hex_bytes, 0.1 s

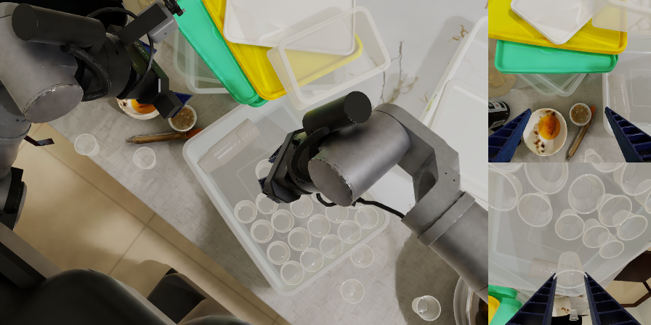R 42 722 150, -28 96 10, -42 -3 -90, 39. L -125 655 306, 44 82 36, 62 2 -79, 103. Camera 821, 0 97 22, 100 0 0

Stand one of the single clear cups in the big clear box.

7F58008248157FD84DA6D800800800800800800000
